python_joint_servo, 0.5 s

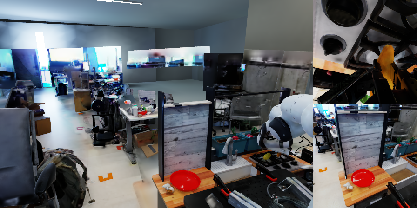R joints -25 96 -34 -47 30 166 22, 591 -595 35, 22 -51 -83, 90 43 -2, 19. Camera -240 619 691, 92 -30 -24, -31 -95 0
arm.servo_j([-0.442, 1.677, -0.592, -0.814, 0.531, 2.889, 0.378])
arm.gripper.move(0.019)

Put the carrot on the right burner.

arm.servo_j([-0.500, 1.712, -0.526, -0.729, 0.373, 2.905, 0.460])
arm.gripper.move(0.045)
